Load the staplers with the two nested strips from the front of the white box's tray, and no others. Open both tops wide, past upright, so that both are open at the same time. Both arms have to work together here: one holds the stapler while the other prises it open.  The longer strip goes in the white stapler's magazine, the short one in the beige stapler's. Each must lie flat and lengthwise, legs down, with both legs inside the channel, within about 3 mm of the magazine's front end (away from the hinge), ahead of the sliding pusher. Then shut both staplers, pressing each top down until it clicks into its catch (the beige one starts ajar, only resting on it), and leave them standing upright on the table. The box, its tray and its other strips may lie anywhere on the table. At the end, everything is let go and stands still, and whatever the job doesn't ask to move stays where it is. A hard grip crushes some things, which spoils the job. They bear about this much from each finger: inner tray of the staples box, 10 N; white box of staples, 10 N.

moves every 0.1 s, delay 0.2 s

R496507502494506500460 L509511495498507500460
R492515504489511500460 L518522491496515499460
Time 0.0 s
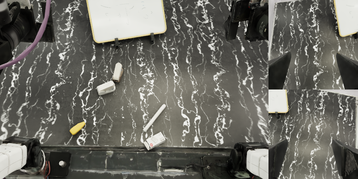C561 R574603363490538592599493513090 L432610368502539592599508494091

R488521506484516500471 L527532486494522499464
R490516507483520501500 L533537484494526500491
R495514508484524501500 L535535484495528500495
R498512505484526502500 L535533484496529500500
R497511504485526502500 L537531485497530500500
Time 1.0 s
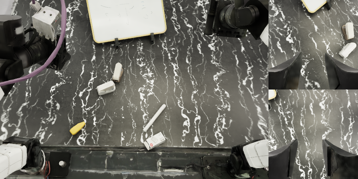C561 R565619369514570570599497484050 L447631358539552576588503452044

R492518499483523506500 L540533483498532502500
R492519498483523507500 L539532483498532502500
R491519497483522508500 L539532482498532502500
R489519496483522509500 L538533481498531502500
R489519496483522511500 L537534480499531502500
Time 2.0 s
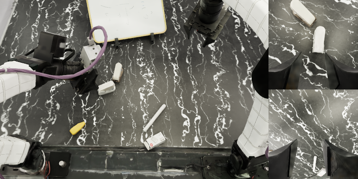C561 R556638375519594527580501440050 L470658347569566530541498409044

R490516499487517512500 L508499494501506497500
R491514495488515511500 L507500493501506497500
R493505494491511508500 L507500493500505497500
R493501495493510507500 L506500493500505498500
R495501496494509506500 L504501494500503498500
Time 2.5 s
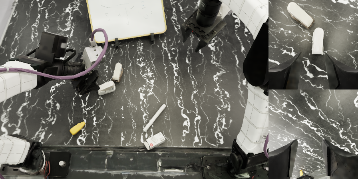C561 R553645376510599513569503428050 L471658347571565529538500407044

R496503497494509506500 L502501496
R496505497493508506500 L501501498
R496506497493508506500
R496506497493508505500 L500498502
R497502497495506504500 L500498501
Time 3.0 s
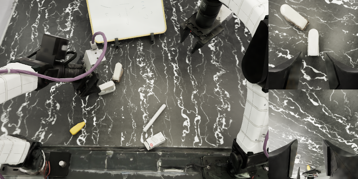C561 R551648376502600508561505421050 L472659345573563525533499406044

R498499497496504502500 L500498501
R500497497497503501500
R501497497497503501500
R501496497497502500500
R501497498498502500500
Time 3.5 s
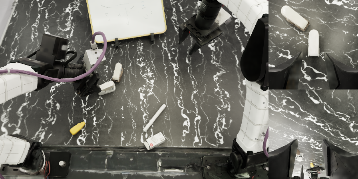C561 R550650376499600505558505419050 L473658345574563526533499406044

R501497497
R501498496
R501499496
R501499498
hold
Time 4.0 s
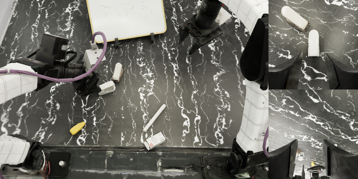C561 R550649376499600503557504418050 L473658345574563526533500406044

hold
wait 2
L506507503500501501500
L512513504501502501500
L512514505
L510518507
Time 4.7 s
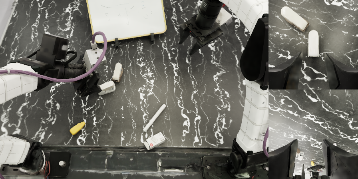C561 R550649375499600503556503417050 L473658345574562526533499406044

L507518507
L506519506
L503516503
L502514503
L502513503
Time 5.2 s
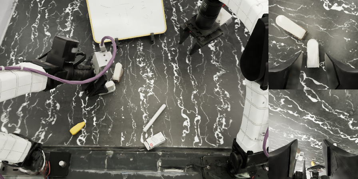C561 R550649375499600503556503417050 L478662346575562524530501405044

L503516502
L503518501
L502517501
L501515501
L499512501
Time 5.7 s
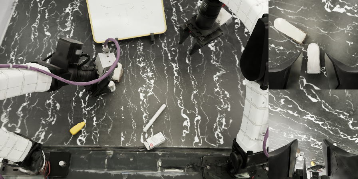C561 R550649375499600503556503417050 L481665347575562525531501405044

L498510500
L497509499
L497510498
L497510498
L497509498
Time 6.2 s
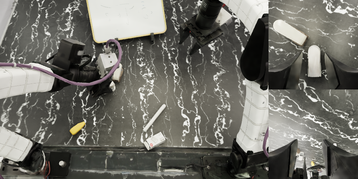C561 R550649375499600503556503417050 L481666348575561525531502405044

L498506499
hold
hold
hold
hold
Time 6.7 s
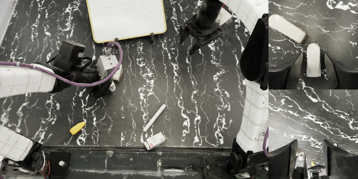C561 R550649376499600503556503417050 L481668348574563525532501405044

hold
L500500499500501500495
L500500500500501500495
L500500500500501500490
L500500499500500500490
L500499500500500500490
L500499500500500500490
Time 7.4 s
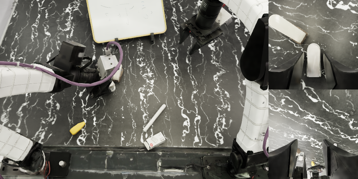C561 R550649376499600503556503417050 L481668348573563525532500405036

L500499500500500500490
L500499500500501500490
L500499500500500500490
L500499500500500500490
L500499500500500500495
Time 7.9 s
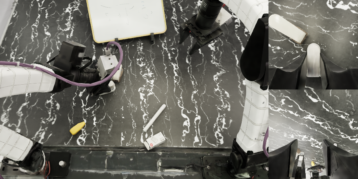C561 R550649376499600503556503417050 L481668348573563525532500405022

L500499500500500500495
L500499500500500500495
L500499500500500500505
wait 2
L500487500
L500475500
L502465501
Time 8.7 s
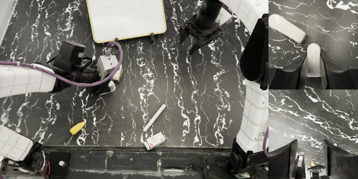C561 R550649376499600503556503417050 L481668348573563525532500405022

L504457505
L517465512502498499500
L528477516500495500500
L530488516499494500500
L532496521498491501500
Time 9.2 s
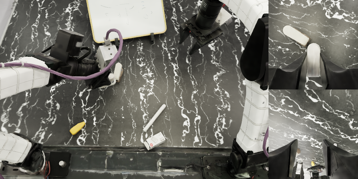C561 R550649376499600503556503417050 L483657349574562526531502405022

L532499527499489500500
L535496531501488499500
L540493534503488498500
L541491536504487497500
L540490536504488497500
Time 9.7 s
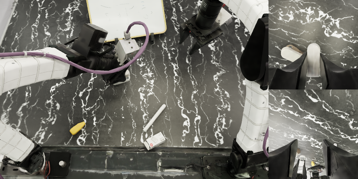C561 R550649376499600503556503417050 L495657353570566526536498407022

L541490537504488497500
L541491536504487497500
L540491534504488497500
L541495533504488497500
L541499533504488497500
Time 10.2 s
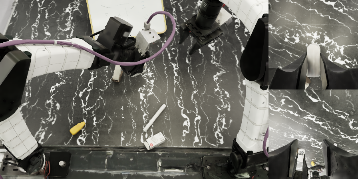C561 R550649376499600503556503417050 L510657362567566533545499411022

L534500530504489497500
L523507523503491497500
L514512517503493497500
L509516515504494497500
L509519514505495496500
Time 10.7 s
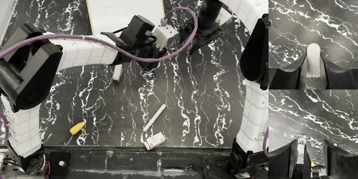C561 R550649376499600503556503417050 L522661368563567539552500415022

L508513511505496496500
L506508508504497496500
R486506499496500504500 L506503507504498497500
R472513497493500507500 L506501507504498497500
R462517497490500510500 L505503506503498497500
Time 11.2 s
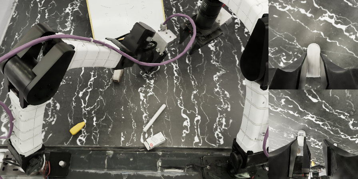C561 R550649376499600503556503417050 L523667370562567541555500416022

R465517497490500509500 L504505506503498498500
R465515495490500508500 L504505505503498498500
R470510494491501508500 L504505505502498498500
R473507495492502507500 L503505505503498498500
R475508494492501506500 L504504505503498498500
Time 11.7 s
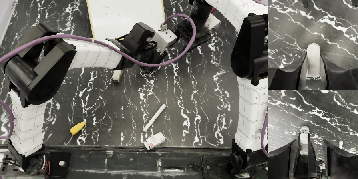C561 R541654376491599496557502418050 L523667370563566542555501416022

R478508494493501505500 L504504504503498498500
R480507494493501505500 L504504505502498498500
R483506494494501504500 L503503504502498498500
R484505495494501504500 L503504504502498498500
R484505495494501504500 L503504504502498498500
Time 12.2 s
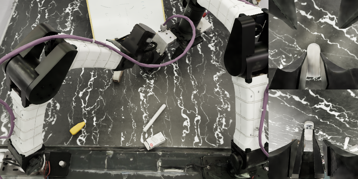C561 R535657376485598491557502418050 L523668370563566542555501416022

R483505496494501504500 L503504504502498498500
R486505495495501503500 L503504504502498498500
R489503495495501502500 L502504503
R492502495496501501500 L501504502
R493502495496500501500 L500504500
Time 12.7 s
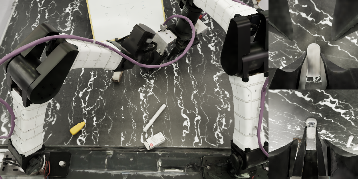C561 R532658376481598489556502417050 L524668371564564543555501417022

R493502495496500501500 L499504499
R493502495496500501500 L498504498
R494502496496500501500 L498504498
R496502496497501501500 L498504498
R499501498 L498504498
